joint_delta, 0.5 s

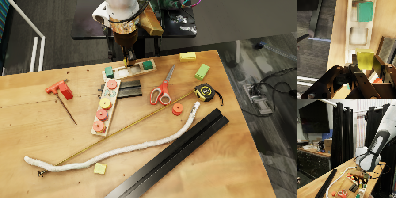R joints -10 6 13 -151 -7 158 79, 430 26 82, 0 -1 -100, 94 34 0, 27. Camera 864 103 642, -45 0 -89, -2 100 1

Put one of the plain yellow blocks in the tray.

R489542475511488526496473
